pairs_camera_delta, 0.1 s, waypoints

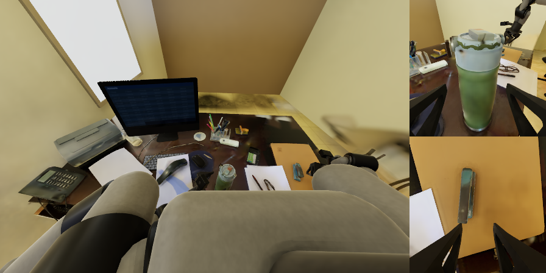R 588 204 621, 12 43 90, 94 24 -24, 47. L 58 205 522, 84 -30 45, 53 61 -59, 89. Base. Camera 683, 1 -70 -72

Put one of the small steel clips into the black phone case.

R: position x=+17 y=+60 z=-47 rotation rx=-8.3 ry=-5.9 rz=-3.3 grip=-8 | L: position x=-66 y=-7 z=-4 rotation rx=-0.5 ry=-0.2 rz=+0.3 grip=+1
